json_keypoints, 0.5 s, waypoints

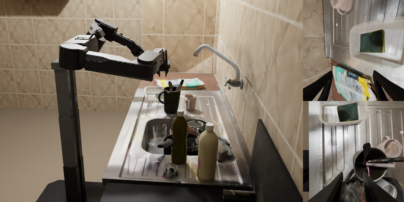R 429 190 241, 6 46 -88, 100 -2 6, 34. L 344 483 208, 70 -19 -69, -71 -8 -70, 69. Camera 536 -1773 789, -8 94 -34, 100 9 0
{"right": {"points": [421.6, 134.6, 347.2, 402.1, 190.7, 239.5, 456.0, 189.5, 242.6]}, "left": {"points": [260.1, 505.6, 291.3, 311.8, 479.3, 177.2, 375.3, 486.2, 239.0]}}

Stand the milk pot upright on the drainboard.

{"right": {"points": [419.3, 131.8, 363.6, 400.5, 189.0, 256.3, 454.4, 188.1, 260.0]}, "left": {"points": [260.2, 505.4, 291.4, 311.2, 479.2, 176.7, 375.8, 486.3, 239.3]}}
